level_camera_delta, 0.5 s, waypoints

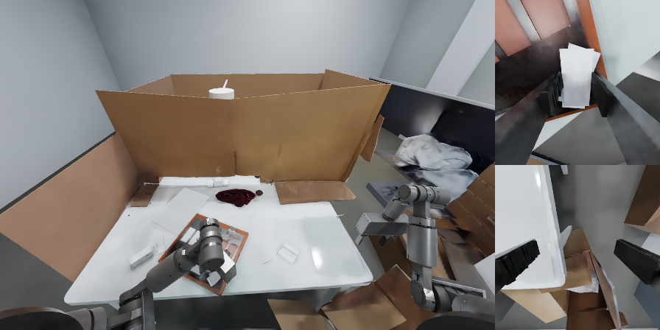R 538 708 409, -2 100 -1, 100 2 -2, 96. L -113 733 299, 0 100 0, 71 0 -70, 34. Base. Camera 767, 0 58 82, 100 0 0

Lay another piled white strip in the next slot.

R500500500 L496488502500500500492 B499500500
